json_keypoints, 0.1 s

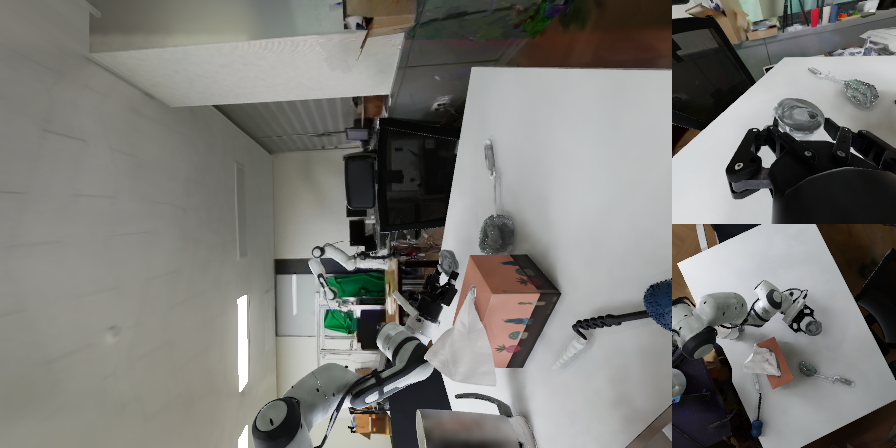R 738 13 78, 51 -74 -44, -86 -48 -18, 77. Camera 97 -619 368, 82 57 7, 5 6 -100
{"arm": {"points": [676.6, 101.3, 131.1, 779.4, 36.3, 86.6, 695.9, -10.9, 69.4]}}

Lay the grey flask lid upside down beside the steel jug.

{"arm": {"points": [663.2, 149.0, 140.1, 746.9, 70.0, 95.7, 697.7, 50.5, 74.3]}}
